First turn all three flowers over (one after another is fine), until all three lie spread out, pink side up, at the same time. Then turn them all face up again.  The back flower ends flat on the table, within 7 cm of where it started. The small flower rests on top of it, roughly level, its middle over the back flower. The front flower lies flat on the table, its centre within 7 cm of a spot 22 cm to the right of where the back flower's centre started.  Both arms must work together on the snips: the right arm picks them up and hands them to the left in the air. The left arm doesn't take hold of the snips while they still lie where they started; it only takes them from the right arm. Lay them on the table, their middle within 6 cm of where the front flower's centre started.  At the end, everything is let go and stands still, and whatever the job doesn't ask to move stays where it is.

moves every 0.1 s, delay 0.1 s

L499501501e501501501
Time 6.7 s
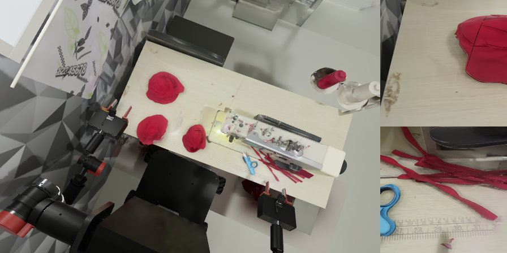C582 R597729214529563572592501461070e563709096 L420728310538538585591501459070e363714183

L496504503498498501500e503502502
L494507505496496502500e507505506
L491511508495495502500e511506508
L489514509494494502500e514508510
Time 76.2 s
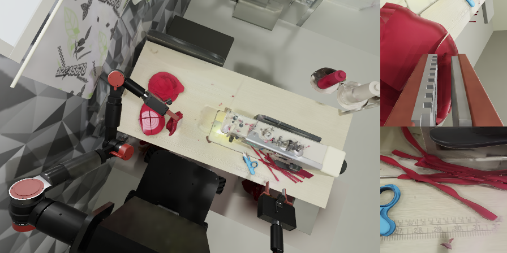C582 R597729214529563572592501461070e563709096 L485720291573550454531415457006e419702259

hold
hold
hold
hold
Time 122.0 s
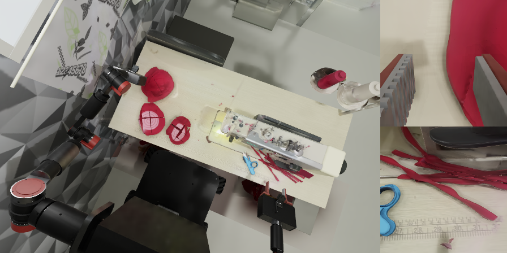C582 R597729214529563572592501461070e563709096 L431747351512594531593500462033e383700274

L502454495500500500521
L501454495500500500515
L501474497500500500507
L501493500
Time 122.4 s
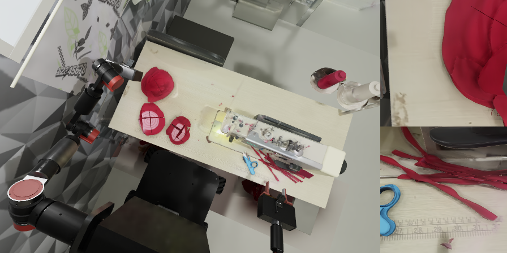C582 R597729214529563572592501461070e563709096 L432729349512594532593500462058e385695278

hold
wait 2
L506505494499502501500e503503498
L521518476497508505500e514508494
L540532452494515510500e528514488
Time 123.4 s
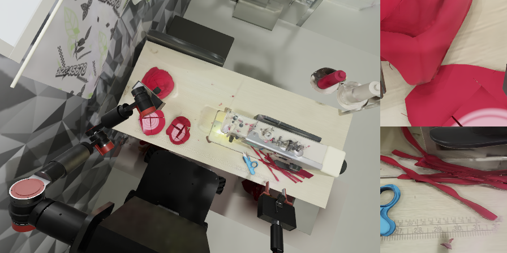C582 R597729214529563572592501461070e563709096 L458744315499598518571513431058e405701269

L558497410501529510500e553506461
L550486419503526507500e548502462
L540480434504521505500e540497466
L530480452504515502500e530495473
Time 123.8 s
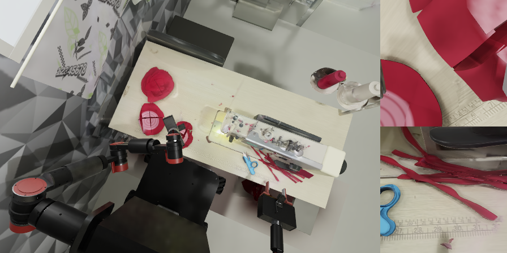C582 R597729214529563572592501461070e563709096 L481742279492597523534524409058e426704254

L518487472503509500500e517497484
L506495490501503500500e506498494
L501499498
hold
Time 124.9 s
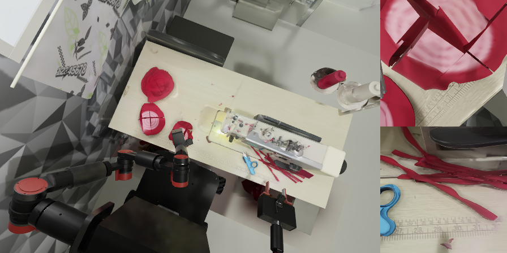C582 R597729214529563572592501461070e563709096 L488739266494596527521527406058e433704246

L500508491500503500500e500509480
L500507493e501509477
L500506493499501500500
L500504495
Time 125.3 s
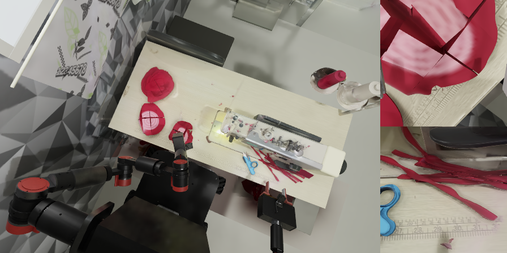C582 R597729214529563572592501461070e563709096 L488742263495596527518528406058e432707240

L500504496500502500500
L501504496e501505484
L500503496e503505480
L500503495500501500500
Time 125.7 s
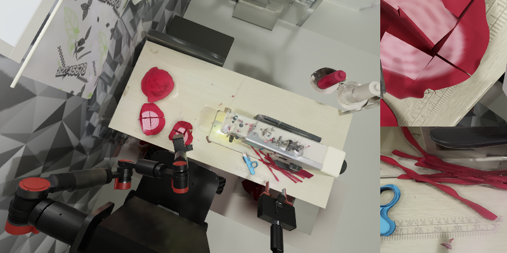C582 R597729214529563572592501461070e563709096 L488744261496596527515527405058e432708237

L500503497
hold
Le502501493
Le502500493
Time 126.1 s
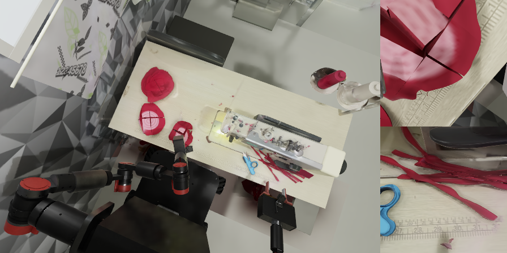C582 R597729214529563572592501461070e563709096 L488744260496596527514527405058e432709234

hold
hold
hold
L506510499501497496480
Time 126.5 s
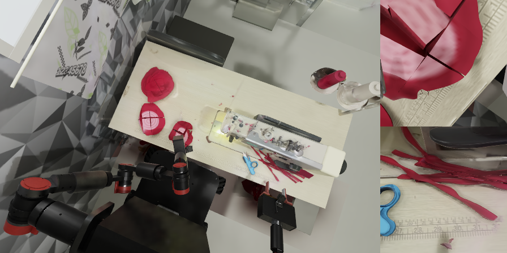C582 R597729214529563572592501461070e563709096 L488745260496596527515528405058e431710233

L511519498502494493480
L509518498501495494489
L505514499501497496486e495507481
L503513499501498498486e497506478
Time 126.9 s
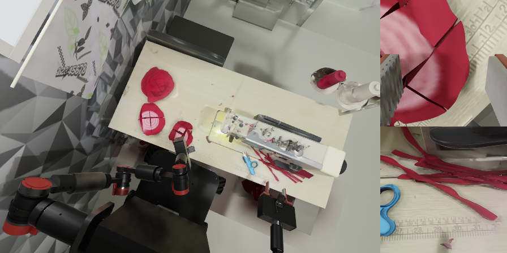C582 R597729214529563572592501461070e563709096 L492751260503596529523528407037e429712230

L502512498500498498493
L501509499
L502507500
L501506500500499499500e500501486
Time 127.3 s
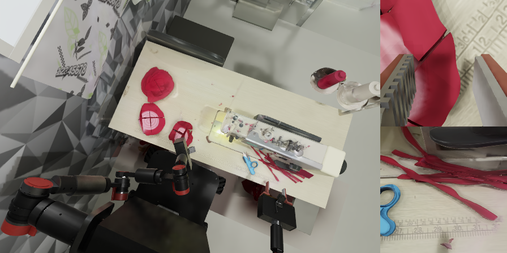C582 R597729214529563572592501461070e563709096 L493755259505595529526527407028e428714225

L501505500e500502482
L501505499
L501504500500500499500
L501504500
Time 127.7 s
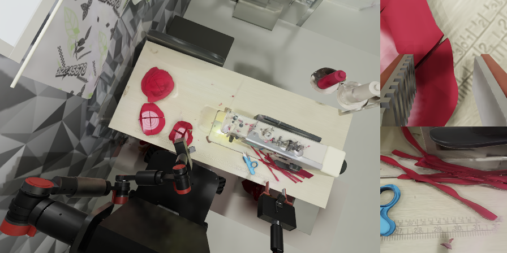C582 R597729214529563572592501461070e563709096 L494757259505595529527527408028e428714221

L500503499501499499500e500500489
Le501500489
hold
hold
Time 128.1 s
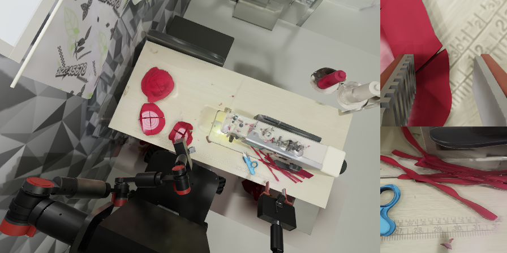C582 R597729214529563572592501461070e563709096 L493759259506595530528528408028e427715218

hold
L499501501
L499502501499500501500
L499503500
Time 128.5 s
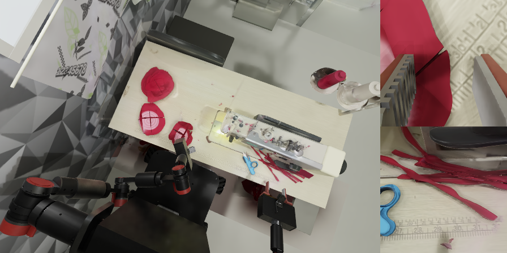C582 R597729214529563572592501461070e563709096 L493759259506595530528527408028e427715218

L500502500
L500502500e500500492
L500503500e500500490
L500502499
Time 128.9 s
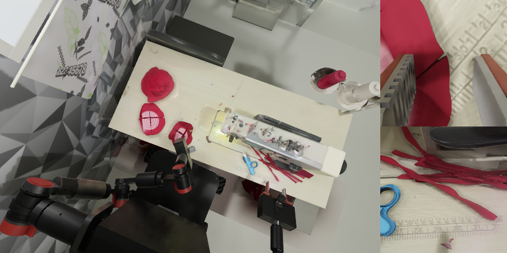C582 R597729214529563572592501461070e563709096 L493760260505595530528527408028e428714217

hold
hold
hold
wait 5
L499497500501501499500
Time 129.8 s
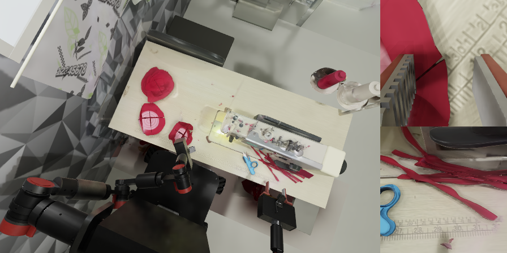C582 R597729214529563572592501461070e563709096 L493760259506595530528527408028e428714216

L499494500
L497496499
L495499498
L495499499
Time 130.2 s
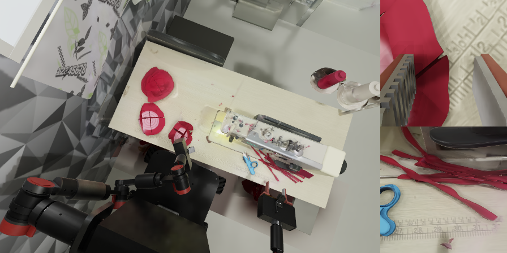C582 R597729214529563572592501461070e563709096 L493758259507595530528527408028e427715215

L497499500
L499502500e501499492
L500504500e501499491
L501503499
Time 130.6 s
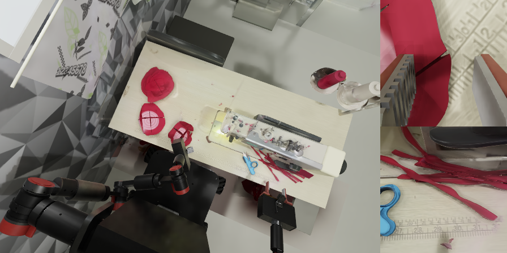C582 R597729214529563572592501461070e563709096 L491759259506595530527528408028e426715214

L500502500
L500502500
hold
hold
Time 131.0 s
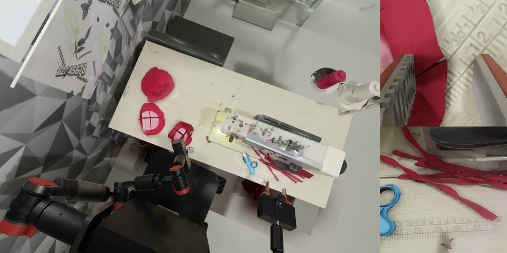C582 R597729214529563572592501461070e563709096 L492760259507595530527527408028e426715213

hold
hold
L500493499
L500486498500499500500
L498486499
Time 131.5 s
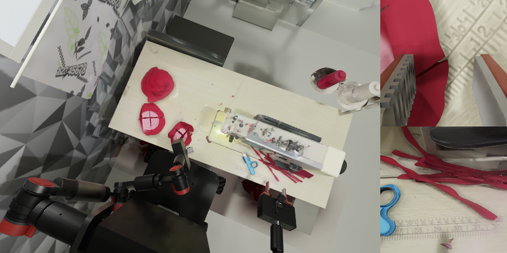C582 R597729214529563572592501461070e563709096 L491758258506595530528527408028e426715213

L496488499
L497494499
hold
hold
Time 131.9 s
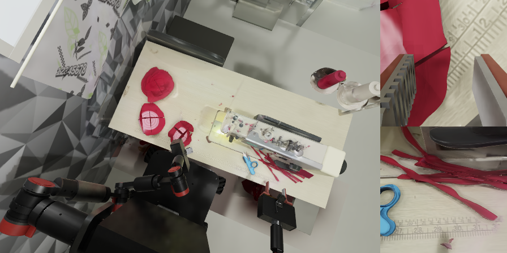C582 R597729214529563572592501461070e563709096 L490754258506595530528527408028e427714213

hold
L495503501500504500500
L491505503500508500500
L491506503500507500500
L495504501500504500500
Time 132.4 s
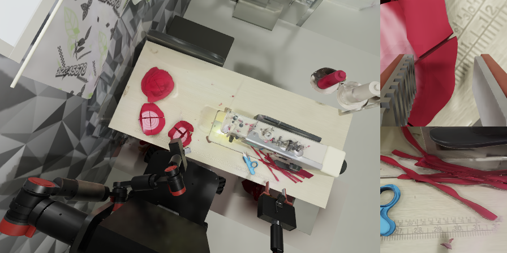C582 R597729214529563572592501461070e563709096 L488755259508595530522528406028e425716213

L498504500
L500506500e500499491
L500506500e501499490
L500505500
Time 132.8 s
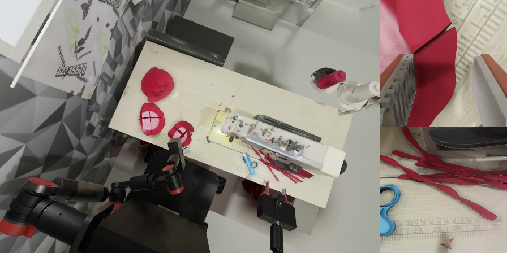C582 R597729214529563572592501461070e563709096 L487758259509595530519528406028e422717212

L499504500
L499504500
L500504500
L500503500
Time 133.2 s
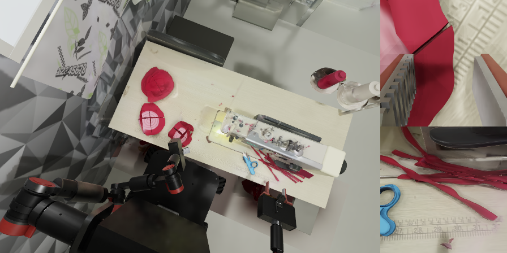C582 R597729214529563572592501461070e563709096 L487759259509595530519528406028e422717211

hold
hold
hold
hold
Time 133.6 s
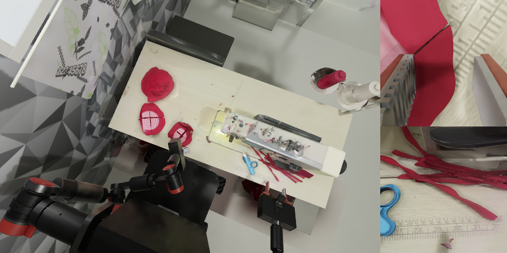C582 R597729214529563572592501461070e563709096 L487759259509595530519528406028e422717211

hold
L500493500500501500500
L500486500
L501486500
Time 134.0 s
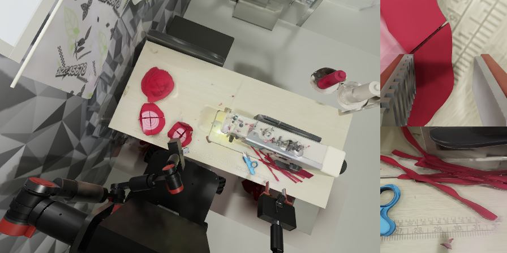C582 R597729214529563572592501461070e563709096 L487758259509595529518527406028e422717211

L502486500
L503492500
L505498500
L503505500
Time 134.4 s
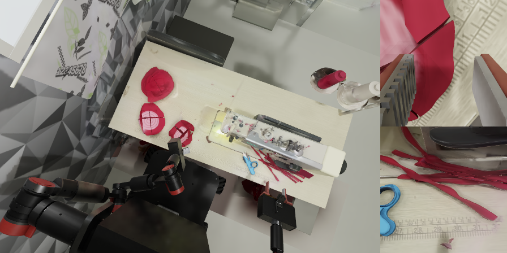C582 R597729214529563572592501461070e563709096 L488754259509595529518527406028e424716212

L501509500
L500508500
L500507500
L500505500e501499494
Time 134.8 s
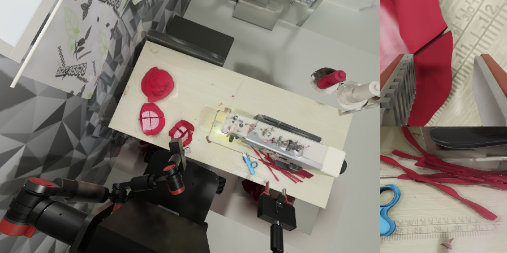C582 R597729214529563572592501461070e563709096 L489756259510595530518528406028e424716211

L500504500e501499494
L500505500
L500505500
L500504500
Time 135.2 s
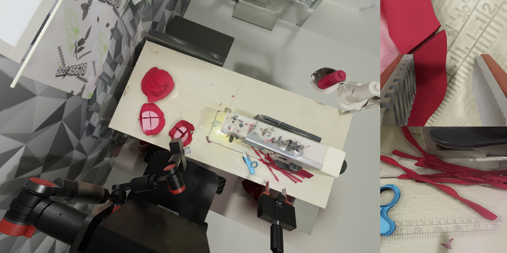C582 R597729214529563572592501461070e563709096 L489758259510595530518528406028e424716210

L500503500
hold
hold
hold
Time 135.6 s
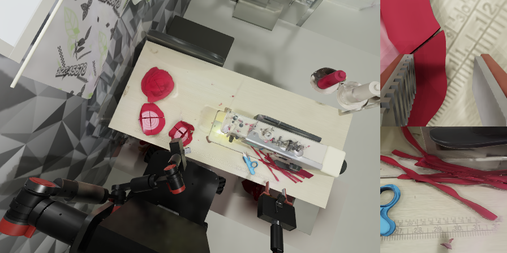C582 R597729214529563572592501461070e563709096 L489759259510595530518528406028e423716210

hold
hold
L500500500500501501472
L500500500500501501472
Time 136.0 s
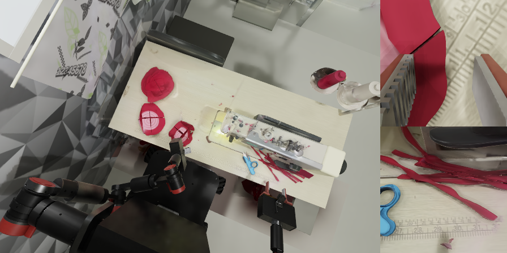C582 R597729214529563572592501461070e563709096 L489759259509595530518528406023e423716210

L500500500499500500483
L500500500500500500492
L500500500500500500492
L500500500500500500492
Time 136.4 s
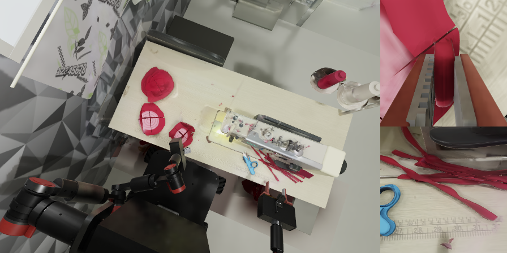C582 R597729214529563572592501461070e563709096 L488760259509595530518528406009e423716210

hold
hold
hold
L497490507493502496492
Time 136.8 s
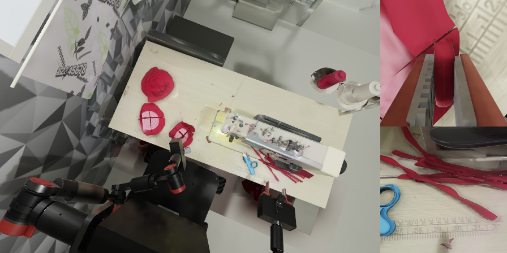C582 R597729214529563572592501461070e563709096 L488760259509595530518528406009e423716211

L495480514486505493492
L495477516485505491492
L495476516486504491492
L494474519486504492492e508493537
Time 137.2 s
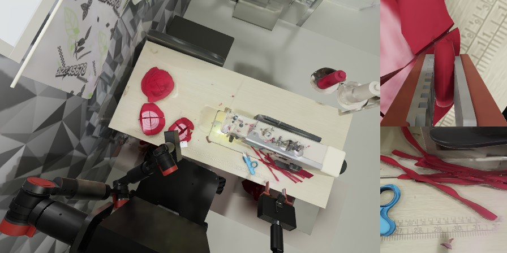C582 R597729214529563572592501461070e563709096 L486752264520597510513508401009e426715217

L494471522485504492492e508489544
L492467526488502495492
L493465528492500498492
L493465528493500499492
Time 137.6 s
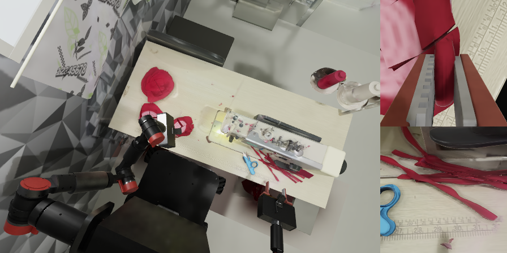C582 R597729214529563572592501461070e563709096 L482740274529595490509487401009e430709234

L493465528492500499492e507475545
L494470530494496500492e502477541
L494474533496491501492
L497480532498487502492
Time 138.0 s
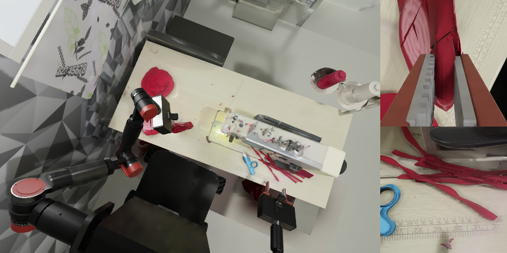C582 R597729214529563572592501461070e563709096 L479726286530594481513476404009e434699250

L498484532500485503492
L498492519500491502492
L499492519500490502492
L498489528499485503492
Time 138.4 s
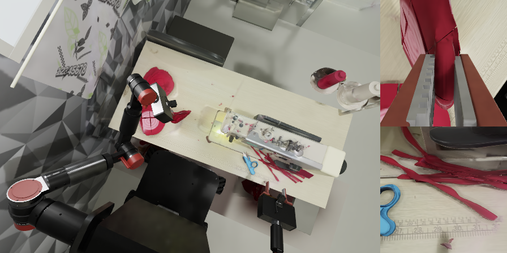C582 R597729214529563572592501461070e563709096 L478721297530594484530475408009e436692257

L499491528499483502492
L499495524499483502492
L500497522499483502492e498493509
L500498521499482502492
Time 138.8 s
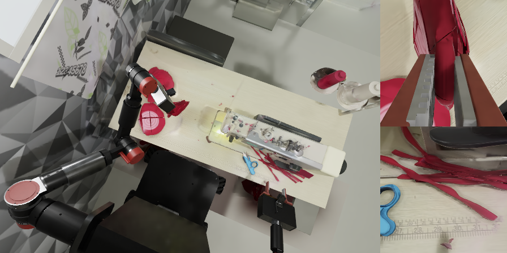C582 R597729214529563572592501461070e563709096 L478718308529595490554475420009e436687262

L499498521499482502492
L500498520499483501492
L500497520499483501492
L500497521499482502492
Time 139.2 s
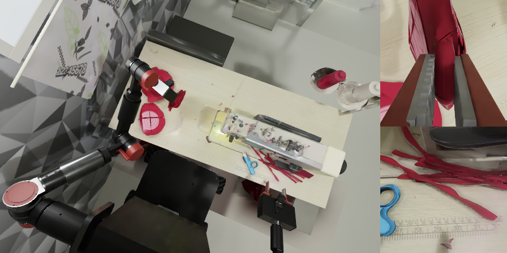C582 R597729214529563572592501461070e563709096 L478717317529596496574475438009e436684265

L501497522500482501492
L501497522500483500492
L500498522500483500492
L500498523500482500492
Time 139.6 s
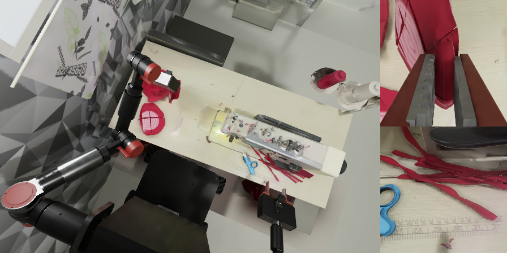C582 R597729214529563572592501461070e563709096 L478716326528596503589475461009e437679267

L501497522500482500492
L501497522501483501492
L499506519501486501492
L498514516500488500492
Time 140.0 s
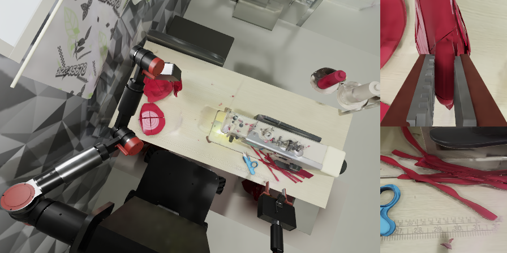C582 R597729214529563572592501461070e563709096 L479716335526596510596475486009e437676269

L486517510500493500492
L474517504
L468515502
L466510502e482518502
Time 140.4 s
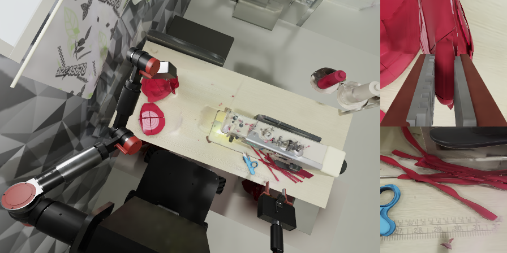C582 R597729214529563572592501461070e563709096 L471722339525596513597475494009e434680269

L466508502e481517503
L479506501
L480510501
L473515501
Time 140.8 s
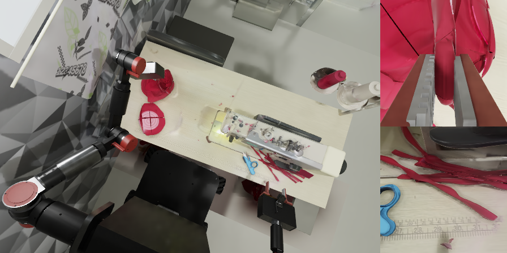C582 R597729214529563572592501461070e563709096 L459726340525596513597476494009e428686270

L469518501
L481511501
L483514501
L478521501
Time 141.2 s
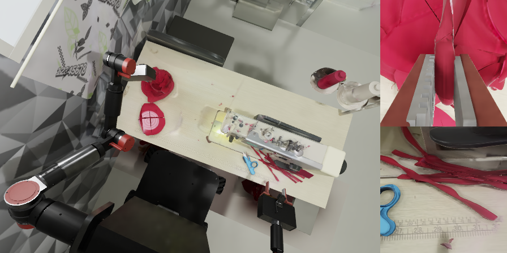C582 R597729214529563572592501461070e563709096 L449732341525596513597476494009e422692269

L476523501
L483516501
L488514501
L490515501
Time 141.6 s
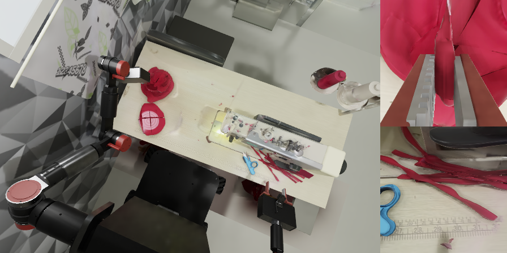C582 R597729214529563572592501461070e563709096 L441740341525596513597476494009e418696267

L491514500
L493511500
L494509500
L495508500
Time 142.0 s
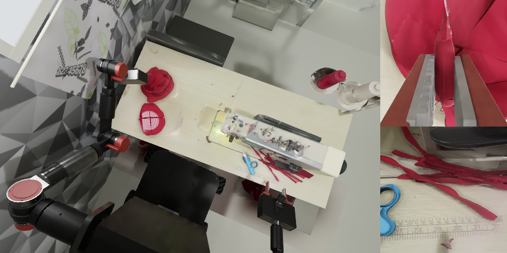C582 R597729214529563572592501461070e563709096 L438745341525596513597476494009e416698266

L496506500
L497505500
L497504500
L497504500
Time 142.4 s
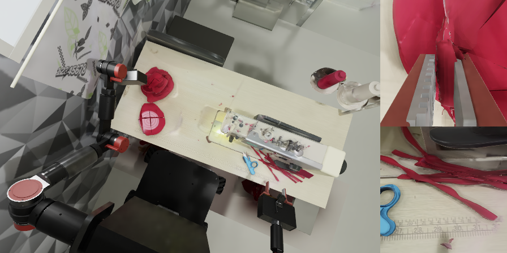C582 R597729214529563572592501461070e563709096 L436747341525596513597476494009e414700266

L498504501
L498504500
L498502500
hold
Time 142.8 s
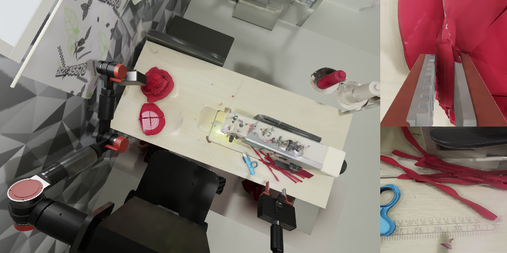C582 R597729214529563572592501461070e563709096 L435749341525596513597476494009e414700265

hold
hold
hold
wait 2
L500500500500500500514
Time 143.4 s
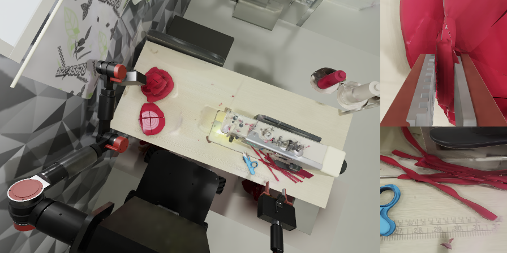C582 R597729214529563572592501461070e563709096 L435749341525596513597476494009e414700265

L500501500500500500508
hold
hold
hold
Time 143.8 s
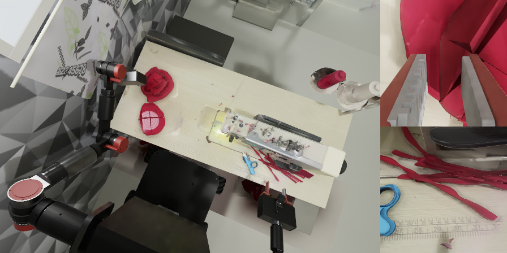C582 R597729214529563572592501461070e563709096 L435749341525596513597476494017e414700265

hold
hold
L497479499500500500516
L494457498500500500516
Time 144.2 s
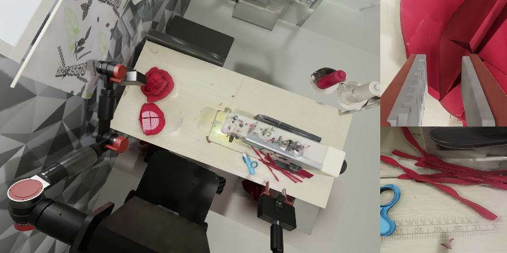C582 R597729214529563572592501461070e563709096 L435748341525596512597476494021e414699266

L498450496500500500534
L502451493500500500526
L501473497500500500516
L501494500
